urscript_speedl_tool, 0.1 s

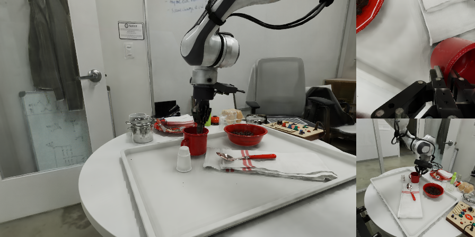R 74 231 691, -9 99 -13, -51 -16 -84, 7. Camera 311, -1 26 97, 100 3 0

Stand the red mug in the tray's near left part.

speedl(in_tool([0.000, 0.006, -0.020, 0.00, 0.00, 0.00]), a=5)
rq_move(255)
